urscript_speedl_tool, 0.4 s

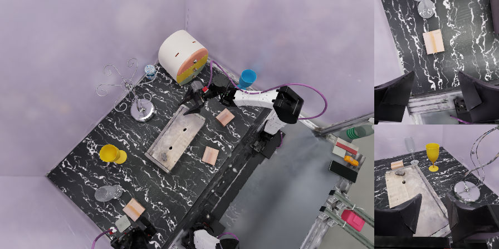R -8 815 318, -89 0 -45, -45 1 89, 49. L -193 851 -193, -44 76 47, 78 6 63, 88. Camera 1056, 1 96 28, 100 -1 0

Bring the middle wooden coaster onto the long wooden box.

speedl(in_tool([0.000, 0.000, 0.000, 0.00, 0.00, 0.00]), a=5) # right
rq_move(116) # right
speedl(in_tool([0.010, 0.109, 0.002, -0.10, 0.01, 0.14]), a=5) # left
rq_move(7) # left
